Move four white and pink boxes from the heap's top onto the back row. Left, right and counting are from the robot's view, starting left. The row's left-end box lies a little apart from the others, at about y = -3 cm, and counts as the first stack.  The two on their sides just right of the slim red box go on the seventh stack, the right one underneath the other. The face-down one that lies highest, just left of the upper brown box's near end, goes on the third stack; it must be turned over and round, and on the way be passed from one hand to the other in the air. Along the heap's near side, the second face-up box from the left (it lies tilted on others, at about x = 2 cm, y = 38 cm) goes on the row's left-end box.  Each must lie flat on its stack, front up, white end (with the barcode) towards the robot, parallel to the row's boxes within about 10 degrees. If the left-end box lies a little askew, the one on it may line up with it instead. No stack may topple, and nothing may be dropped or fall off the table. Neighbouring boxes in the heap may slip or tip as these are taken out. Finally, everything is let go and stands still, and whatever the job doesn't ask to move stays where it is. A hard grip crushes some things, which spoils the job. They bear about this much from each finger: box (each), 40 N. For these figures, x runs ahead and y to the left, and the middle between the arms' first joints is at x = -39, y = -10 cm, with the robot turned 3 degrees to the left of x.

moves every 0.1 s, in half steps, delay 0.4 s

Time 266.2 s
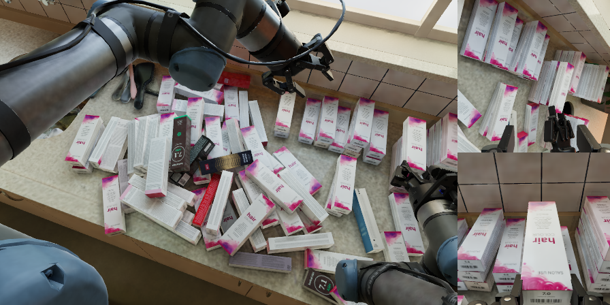C560 R620665337527548584595500469045 L550619360571570499570429507063

R515520499
R508520499
R503516501
R500510500
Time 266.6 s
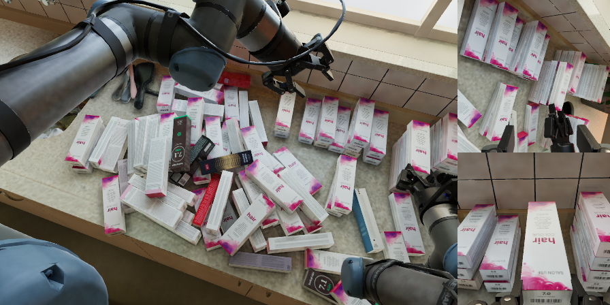C560 R625668336527547584595500470045 L550619360571570499570429507063

R500504500500500500514
R500502500500500500513
R496492489500500500513
R493484477500500500506
